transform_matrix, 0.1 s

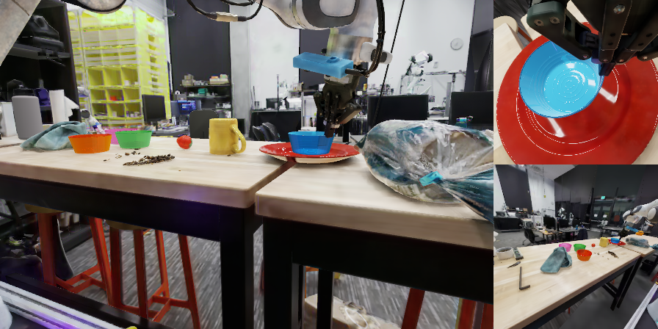R 544 -470 72, 18 19 -97, -56 -79 -25, 2. Camera -183 -552 144, 91 37 -21, 38 -93 -1
matrix: 0.812 -0.556 0.178 0.544 -0.583 -0.791 0.186 -0.470 0.037 -0.255 -0.966 0.072; gripper: 0.002

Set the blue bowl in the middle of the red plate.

matrix: 0.811 -0.558 0.177 0.540 -0.584 -0.790 0.185 -0.464 0.037 -0.253 -0.967 0.064; gripper: 0.000
